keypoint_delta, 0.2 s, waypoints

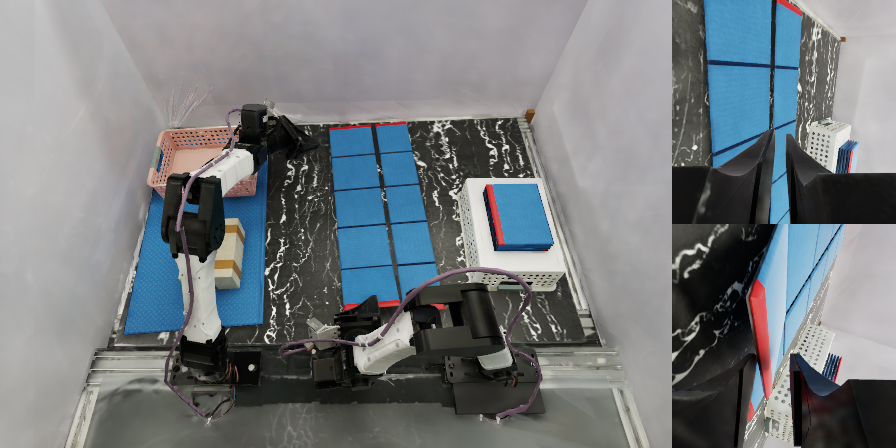R 36 913 333, -5 39 92, -4 -92 39, 27. L -102 818 752, 61 45 65, 52 -85 9, 6. Camera 960, -4 85 52, 100 5 0

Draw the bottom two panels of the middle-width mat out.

R500511498503503499503494502 L509508495532451495478519513
